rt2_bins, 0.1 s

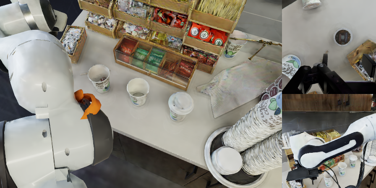R 526 467 149, 0 0 -100, 41 91 0, 63. Camera 196 -82 848, 41 22 -88, 46 -89 0

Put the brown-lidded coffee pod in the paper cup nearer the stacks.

0 126 131 117 128 128 128 70
